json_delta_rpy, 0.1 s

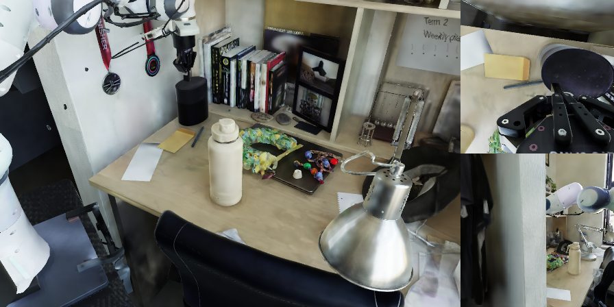R 654 358 196, 0 0 -100, 85 53 0, 0. Camera 124 -683 683, 46 67 -58, 82 -57 0

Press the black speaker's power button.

{"arm": {"position": {"x": 0.2, "y": 1.1, "z": -0.4}}}
